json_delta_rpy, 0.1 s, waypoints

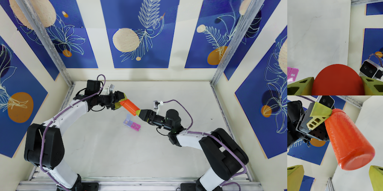R 332 1 203, 42 91 -4, 38 -21 -90, 77. L 410 91 212, 29 -84 -46, 6 -46 88, 50. Camera -73 -30 860, 63 1 -78, 0 -100 -1

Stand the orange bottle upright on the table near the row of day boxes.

{"right": {"position": {"x": -19.9, "y": -25.1, "z": -40.0}, "rotation": {"roll": -19.0, "pitch": -11.7, "yaw": 9.1}, "grip": 0.84}, "left": {"position": {"x": 50.1, "y": -29.8, "z": -30.0}, "rotation": {"roll": 16.5, "pitch": -17.7, "yaw": -3.7}, "grip": 0.43}}
